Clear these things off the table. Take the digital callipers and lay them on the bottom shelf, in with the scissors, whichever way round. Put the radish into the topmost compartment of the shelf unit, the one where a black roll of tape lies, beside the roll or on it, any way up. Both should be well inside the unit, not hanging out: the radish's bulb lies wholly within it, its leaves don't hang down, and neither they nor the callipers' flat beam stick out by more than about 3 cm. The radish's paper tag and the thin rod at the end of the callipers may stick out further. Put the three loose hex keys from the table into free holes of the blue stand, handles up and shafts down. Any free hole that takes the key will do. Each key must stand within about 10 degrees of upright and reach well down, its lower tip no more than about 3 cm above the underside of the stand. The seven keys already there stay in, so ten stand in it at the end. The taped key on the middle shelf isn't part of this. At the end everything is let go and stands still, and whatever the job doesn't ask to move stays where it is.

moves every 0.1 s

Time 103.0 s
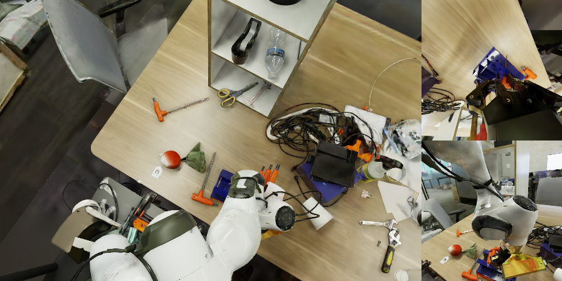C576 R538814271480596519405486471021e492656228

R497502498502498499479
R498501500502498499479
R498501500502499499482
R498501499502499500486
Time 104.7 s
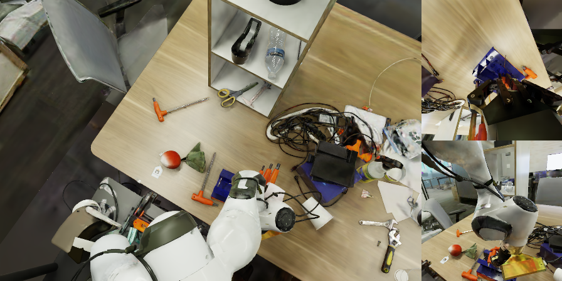C576 R538814271480596521405487471014e493656228

R502494503508498502490
R502493503510498502490
R501492504512497503490
R501490504513497503490
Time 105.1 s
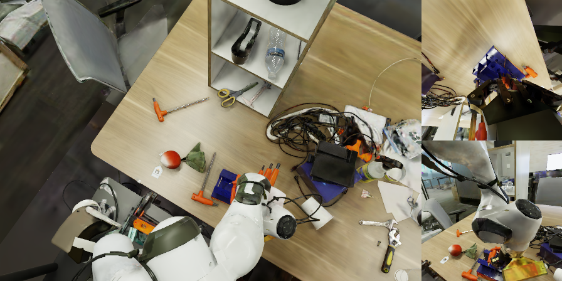C576 R539813271479594528405488470014e494656225

R501489504515496504490
R501488504516496504490
R502488503516496504490
R502489501517496504490
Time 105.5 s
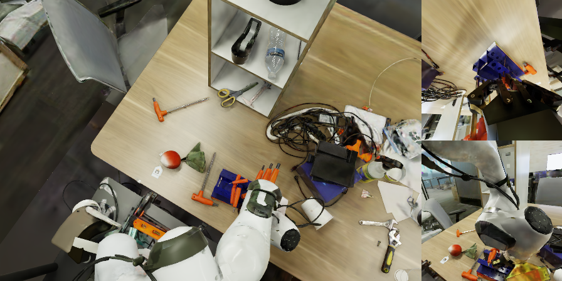C576 R539812272476589539406489466014e496657220

R501489501517496504490
R501491501518496504490
R501492501519496503490
R502492501519496503490
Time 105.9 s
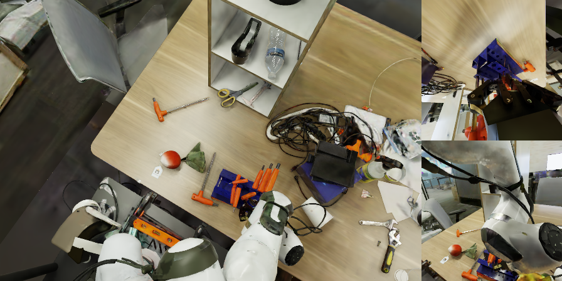C576 R539812271472582550408491463014e499659214

R502492500519496503490
R503491501519496503490
R503491501519496503490
R503491501519496503490
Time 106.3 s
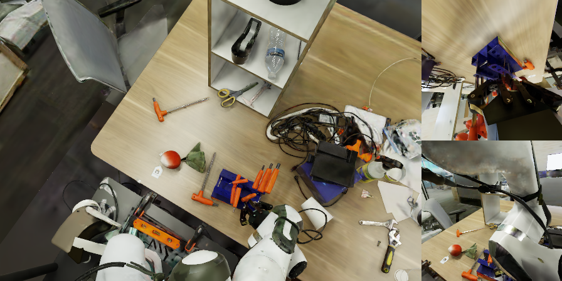C576 R539812270467572561409493459014e503663208

R503491501519496503490
R503491500519497502490
R503491500518497502490e512519468
R503492500517497501490e511519467
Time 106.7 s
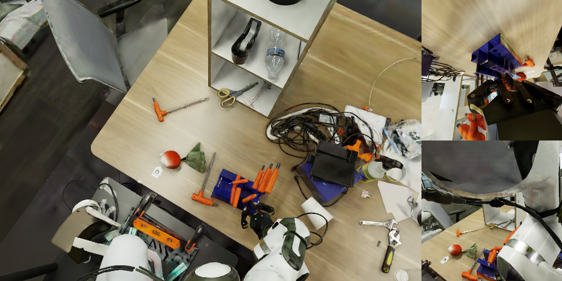C576 R539811270464562570410497457013e507667203

R502492499516497501490
R501493498515496501490
R500494493515497502490
R501496489516498503490e509526460
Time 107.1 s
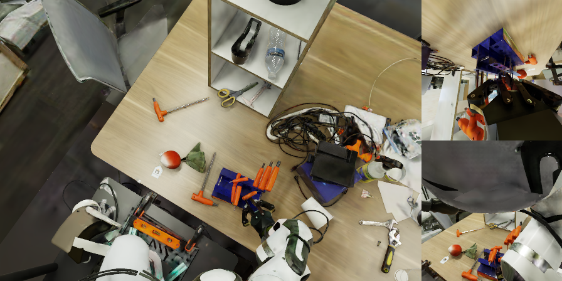C576 R539810273462558573411500454013e508670200

R502498486516498503490e509529454
R500500500500500500490
R500500500
R499499501
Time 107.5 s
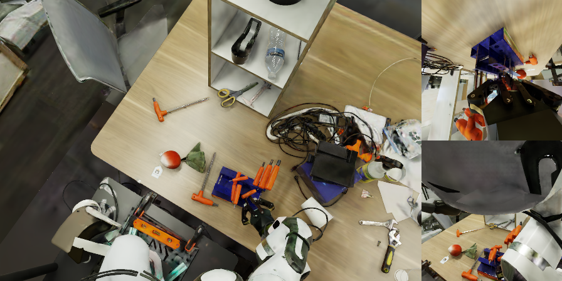C576 R539810274461557572412500453013e509670200

R500498501
R499497501
R499497501
R499497501
R499496499
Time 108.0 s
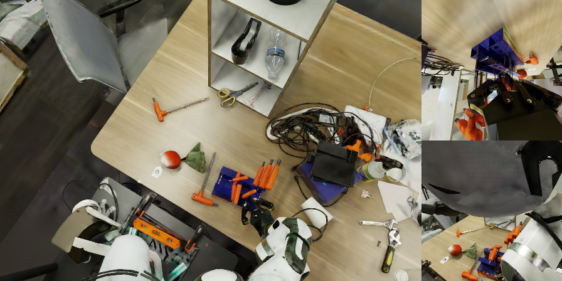C576 R539810274462557573411500454013e509670200

R499495497
R499495497
R499495497
R499495497
R499495497
R499495497
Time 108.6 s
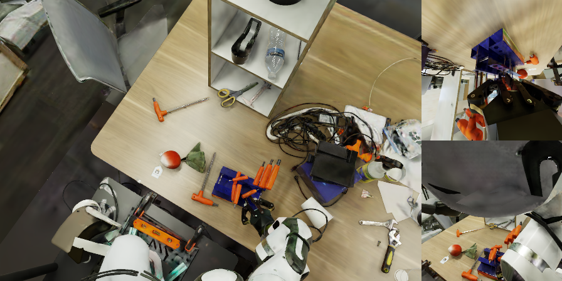C576 R539810274462557573411499455013e509670200

R499495497
R498495497
R497495497
R497497498
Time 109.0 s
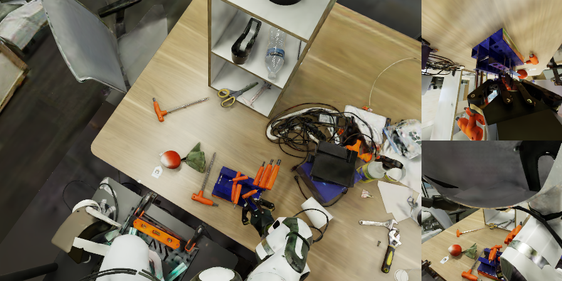C576 R539809274463558572411500455013e508669201

R497498499
R498499499
hold
Re501499513
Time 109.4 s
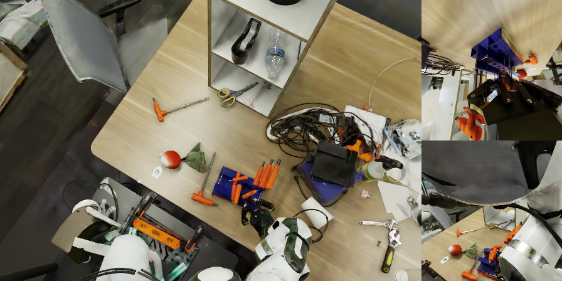C576 R538809273463558572411499455013e508668202

Re499496528
Re498494541
R502500501
R502500502
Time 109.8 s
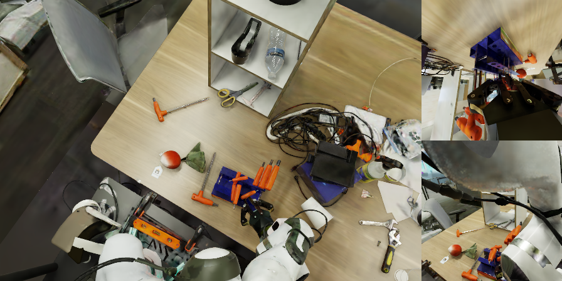C576 R538809273462558572411499454013e507667210

R502500502
R502501500
R502502498
R502502499
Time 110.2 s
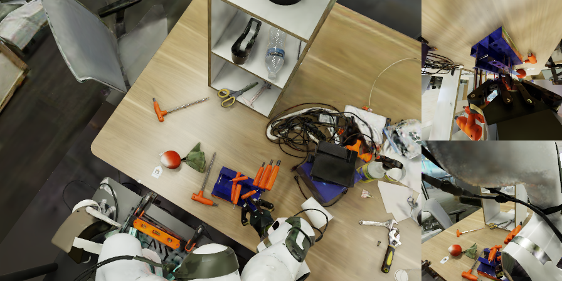C576 R538808273462558572411500454013e506666212

R501503501
R500503502
R500503502
R500503502
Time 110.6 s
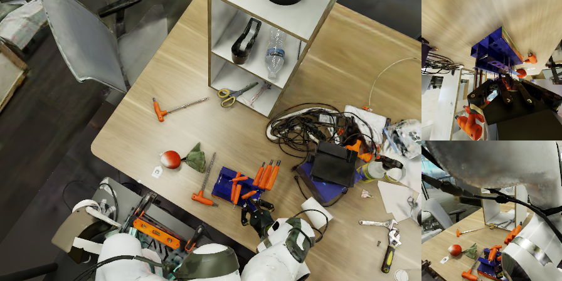C576 R538808273462558573411500454013e507666212

R501503501
R501502501
hold
hold
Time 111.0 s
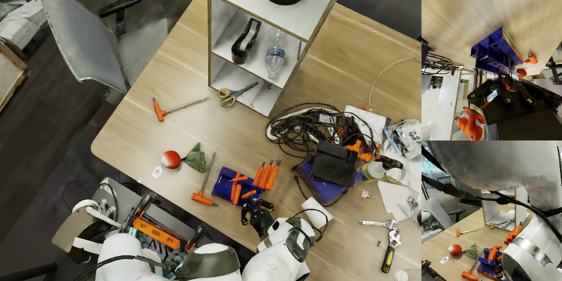C576 R538809274462557573411500454013e507667212

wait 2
R500500499501499500490
R500500499502498501490
R500501499503497501490
R500501498504496502490
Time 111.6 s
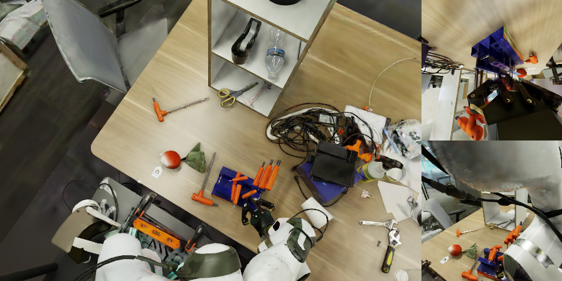C576 R539809274462556573411500454013e508668211

R499502497504495502490e509512484
R499502497504495502490e510513480
R499501498504495502490
R499500498504496502490
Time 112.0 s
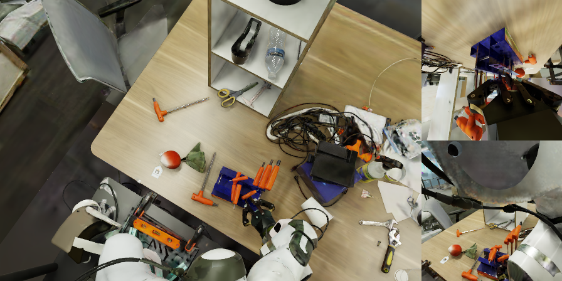C576 R539810273459553574413501451013e510670209

R499499498504496502490
R499499499503496502490e506510480
R498498499502497501490e504508482
R499498499502498501490
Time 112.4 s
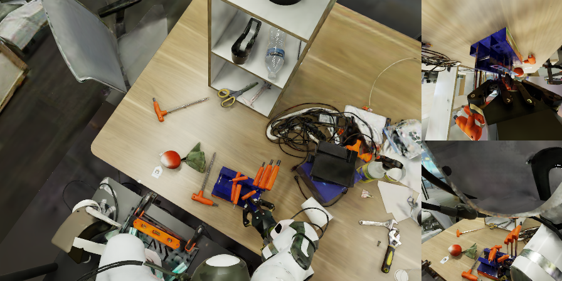C576 R539810273456551575414502449013e511673206

R500498499
hold
hold
hold
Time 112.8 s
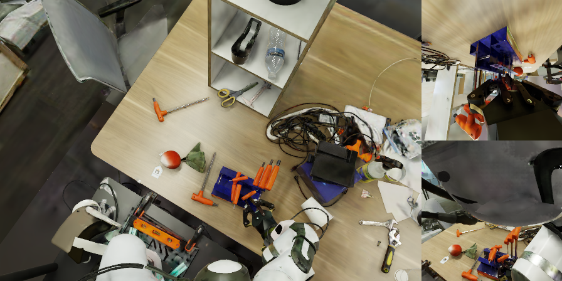C576 R539810273456549575415502448013e512673204

hold
hold
hold
hold
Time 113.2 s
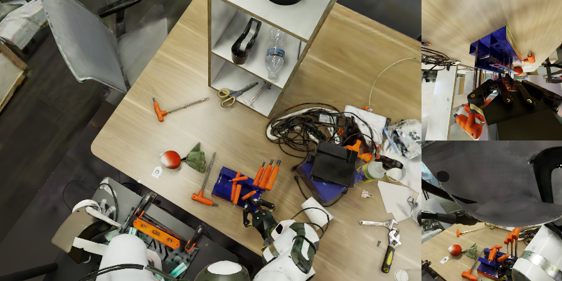C576 R538809273455549574415501448013e512673203

hold
Re500498515
hold
hold
R500497502
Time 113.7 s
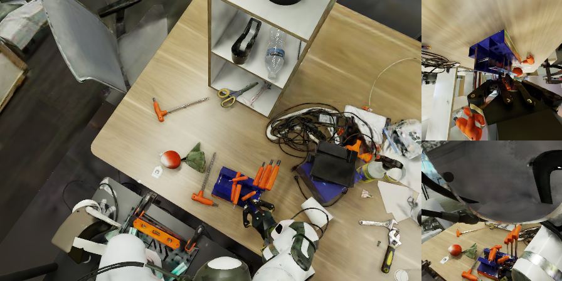C576 R538811273455551573415500448013e512673205

R500495502
R500495500
R500495499
R500495499
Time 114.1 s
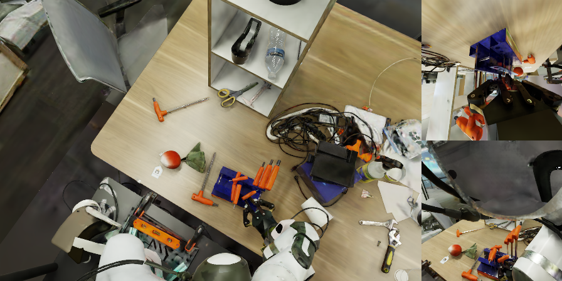C576 R539810273455550574415501448013e512673207

R499497499
R499498499
R498500500
R497501500
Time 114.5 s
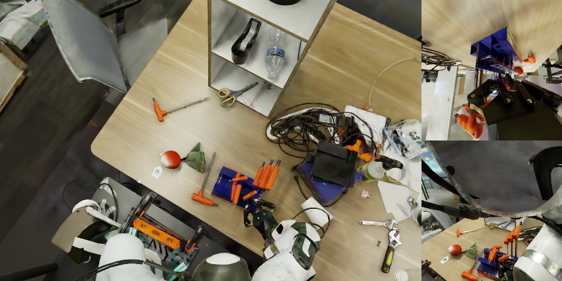C576 R539809273455550574415502448013e511673207

R497501500
R497501499
R498501499
hold
hold
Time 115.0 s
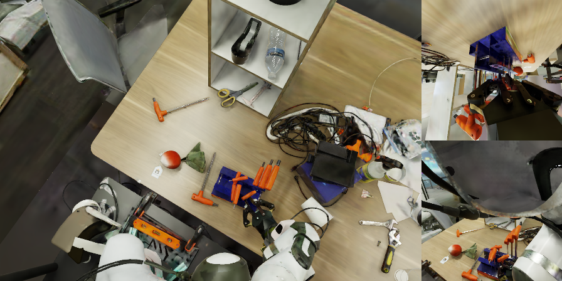C576 R538810273455550574415501448013e511673207

hold
R500501500
R500503499
R500506499e503506488
R500508499e504508485
R501510499
R501510499
R501510500
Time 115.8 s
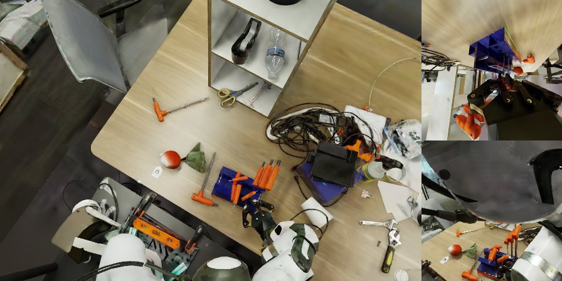C576 R538810273456549575414502449013e512673205

R501509501
R502508501
R502506501
R502505501
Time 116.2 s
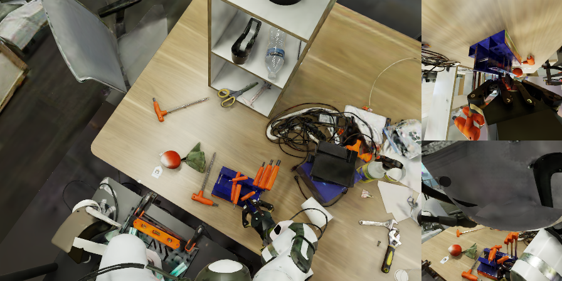C576 R538811273456550574415502448013e512674204

R502503501
R502502501
hold
hold
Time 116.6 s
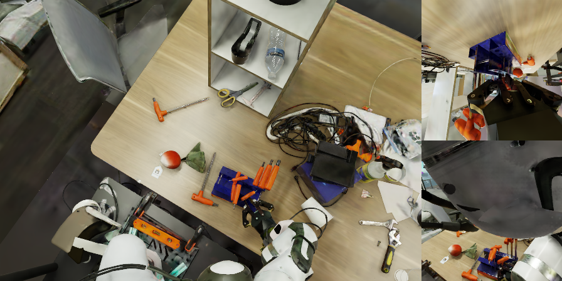C576 R538812273455550574415502448013e513675203

hold
hold
hold
hold
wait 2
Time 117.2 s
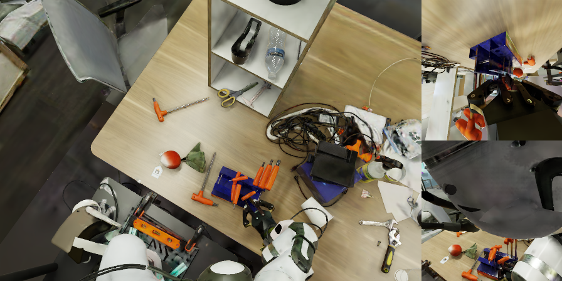C576 R538812273455550574415501448013e513675203

R500499499500500500514
R500499499500500500511
R500499499500500500511
hold
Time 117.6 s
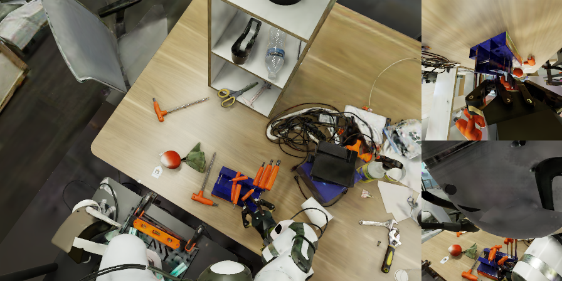C576 R539812273455550574415501448024e513675203

hold
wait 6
R500499498497500499500
R501498496495500498500
R503498493490499495500
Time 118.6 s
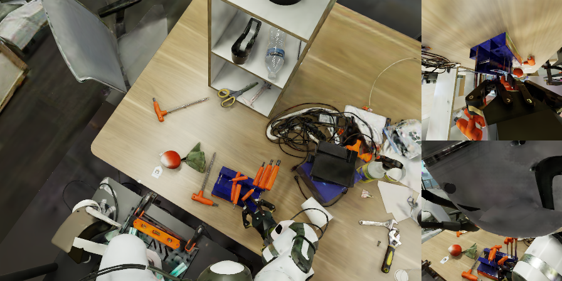C576 R539812272456551574414501448024e512674203

R503498491486499493500
R501497491484499492500e481474508
R499496491483499491500e479472509
R497495493485499492500
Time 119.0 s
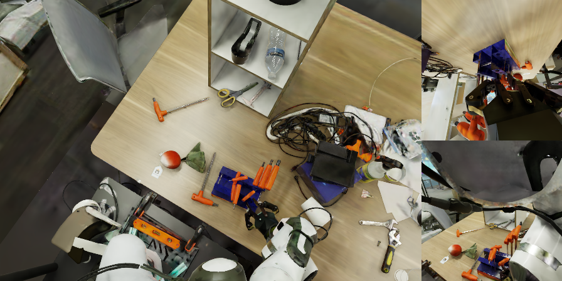C576 R542812270459563566415500448024e509670205

R496493493485499492500
R496493493484500491500
R496495495487500493500
R494496499491499495500
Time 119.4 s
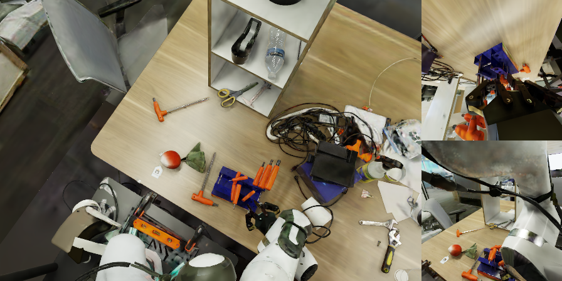C576 R543810268463572559415499448024e505664208

R494497500494499497500
R495500499496499498500
R495502499497500498500
R496502499497500498500
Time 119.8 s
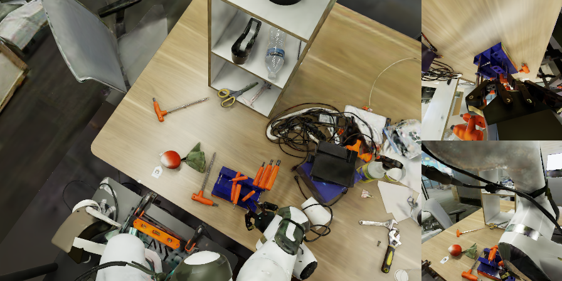C576 R542810267464574557415499448024e503663209

R496501500
R497499502
R499498502
R500498502
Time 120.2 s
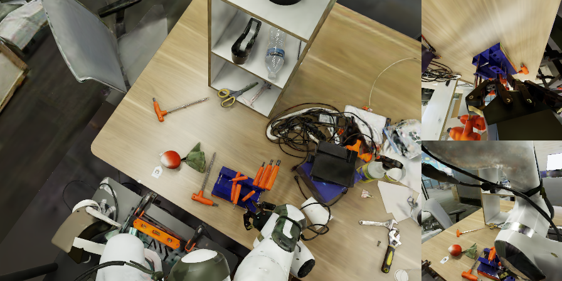C576 R541810268465576555415499447024e502662210

hold
hold
hold
hold
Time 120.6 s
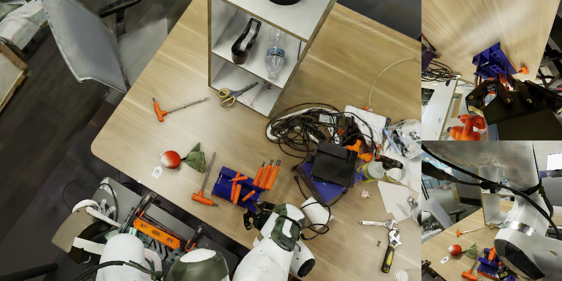C576 R541810268465576555415499447024e502661210

R502494503501502500476
R503487505501503500476
R503481507501504500480
R503476509501505500489
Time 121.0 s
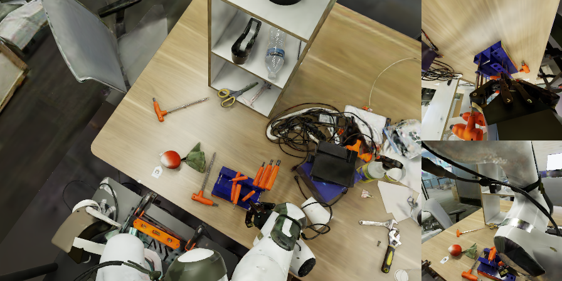C576 R542808269466576555414499449001e501660210

R501478513501504500500
R498482516502504501500
R496488521502503501500
R495494524
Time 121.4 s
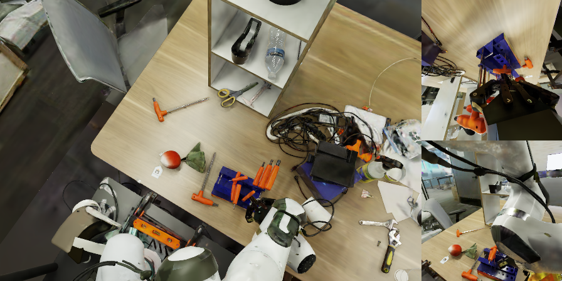C576 R542803273468576556413499451000e498658211

R496498525
R497500526
R498505524
R498510521
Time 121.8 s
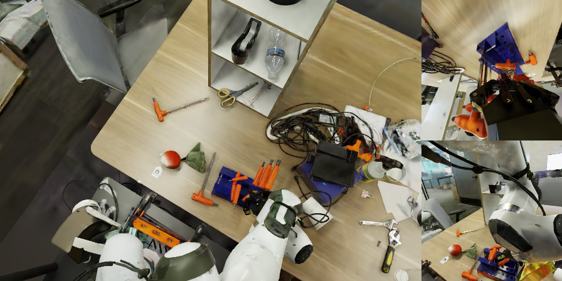C576 R540802279468576556413499451000e498658213

R498516516
R498522512
R501522505
R504520501
